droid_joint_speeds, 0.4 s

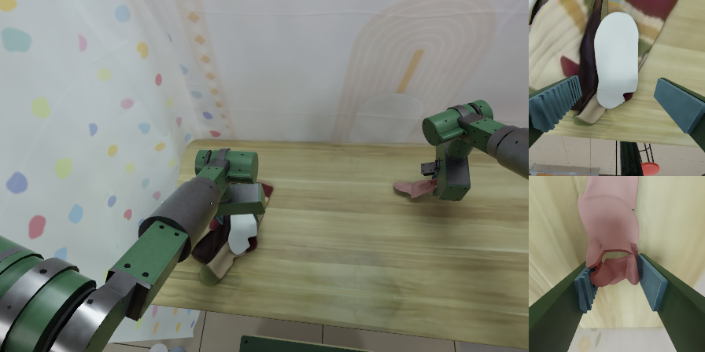R joints 26 105 -81 -62 -9 -57 116, 586 -296 48, -2 -12 -99, 100 -7 -1, 38. L joints 136 -115 -89 -85 156 49 -9, 453 194 81, 1 -1 -100, 13 -99 1, 86. Camera 221 16 817, 42 15 -89, 11 -99 -12

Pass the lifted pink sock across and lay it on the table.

[0.00, 0.00, -0.01, -0.01, 0.00, 0.02, -0.01, 0.60, 0.01, 0.00, 0.00, 0.00, 0.01, -0.01, -0.01, 0.06]
